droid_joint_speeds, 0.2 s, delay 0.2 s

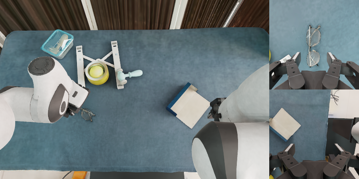R joints 1 -42 0 -154 -1 112 44, 323 -248 307, -1 -2 -100, -100 -4 1, 85. L joints -4 10 1 -142 0 152 66, 475 226 84, 0 0 -100, -91 42 0, 58. Camera 206 -30 867, 40 1 -91, 1 -100 -1

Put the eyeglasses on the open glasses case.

[0.00, 0.00, 0.00, 0.00, 0.00, 0.00, 0.00, 0.00, 0.00, 0.37, 0.00, 0.05, 0.00, 0.31, -0.01, 0.38]
